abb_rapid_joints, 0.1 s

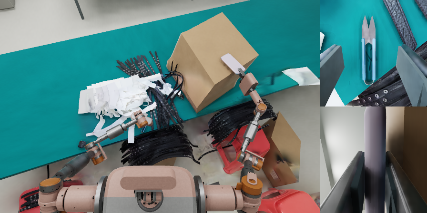R joints 137 -65 -72 -46 84 46 11, 782 -579 391, 96 27 -1, -1 -1 -100, 12. L joints -124 -97 152 -71 -19 83 -38, 536 68 76, 20 -9 -98, -38 -93 0, 47. Camera -37 -23 1419, 47 -2 -88, -1 -100 2
T_ROB_R: MoveAbsJ [137.0,-65.0,-72.1,-46.1,84.5,46.4,11.1], vmax, fine, tool0;
T_ROB_R: g_MoveTo 12.5;
T_ROB_L: MoveAbsJ [-123.7,-97.1,151.7,-70.5,-18.6,83.3,-38.1], vmax, fine, tool0;
T_ROB_L: g_MoveTo 46.6;

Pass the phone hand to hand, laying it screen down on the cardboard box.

T_ROB_R: MoveAbsJ [136.6,-65.1,-71.8,-45.4,85.0,46.4,9.9], vmax, fine, tool0;
T_ROB_R: g_MoveTo 0.0;
T_ROB_L: MoveAbsJ [-123.1,-97.1,151.8,-69.3,-18.1,81.8,-37.8], vmax, fine, tool0;
T_ROB_L: g_MoveTo 39.9;
